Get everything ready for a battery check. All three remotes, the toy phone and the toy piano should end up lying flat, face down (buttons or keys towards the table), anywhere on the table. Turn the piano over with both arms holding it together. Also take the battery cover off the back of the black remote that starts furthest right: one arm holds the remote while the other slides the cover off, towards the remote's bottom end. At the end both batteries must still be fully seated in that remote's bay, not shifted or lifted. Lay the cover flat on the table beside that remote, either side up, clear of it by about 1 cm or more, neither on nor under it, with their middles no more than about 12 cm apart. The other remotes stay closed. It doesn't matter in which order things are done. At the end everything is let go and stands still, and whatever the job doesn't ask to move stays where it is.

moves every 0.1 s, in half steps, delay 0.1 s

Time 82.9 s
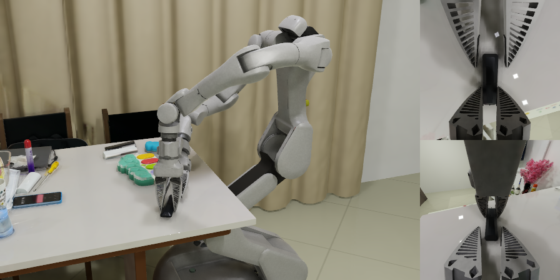C520 R471699649492550414401501510057e531649788 L466703629498598478599500489039e534565634

R496504492
R496502494
R494502494500498502495
R494502494500498502495
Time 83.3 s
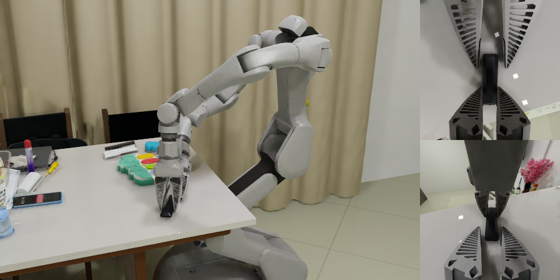C520 R471700648492550414400500510056e532649787 L466703629498598478599500489039e534565634

R496498494500500500489
R500496496500500500489
R498496498500500500489
R498496500500500500489
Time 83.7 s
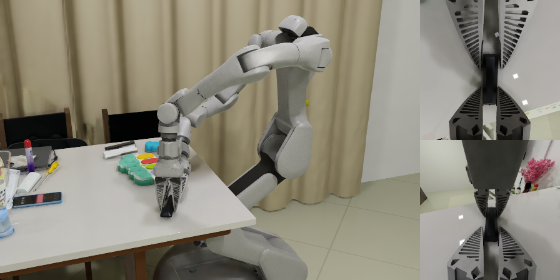C520 R470701647492550414400500510041e531649786 L466703629498598478599500489039e534565634

R498496500500500500489
R500496500500500500489
R500496498500500500495
R500496498500500500495
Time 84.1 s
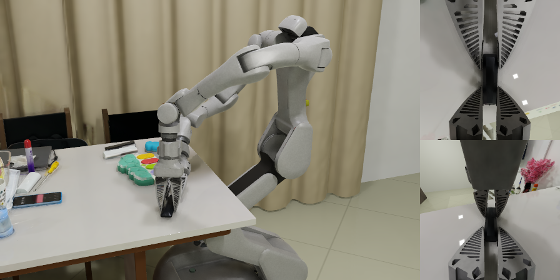C520 R470701647492550414400500510037e531649786 L467703629498598478599499489039e533565634

R500498500500500500495
R500498500500500500505
hold
hold
R500498498500500500514
